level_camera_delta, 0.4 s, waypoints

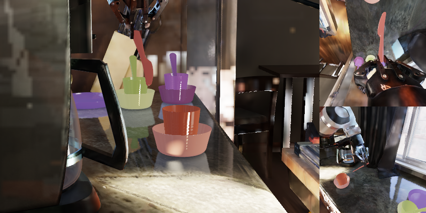R -53 39 1100, -7 90 44, -96 5 -26, 22. Camera 271, 0 19 98, 100 0 0

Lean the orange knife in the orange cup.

R566469391545498510479
